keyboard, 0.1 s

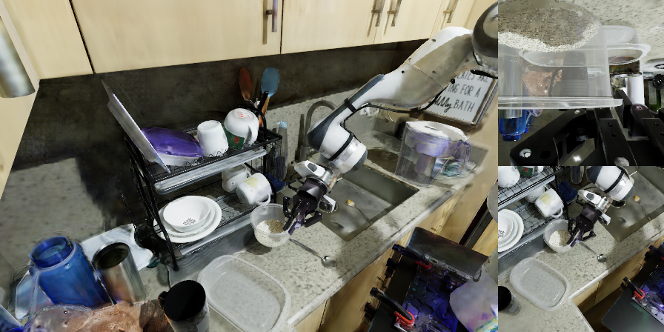R 109 522 505, -59 42 -69, 76 0 -65, 11. Camera 659, -1 52 85, 100 1 0

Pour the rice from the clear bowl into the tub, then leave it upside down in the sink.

> x11
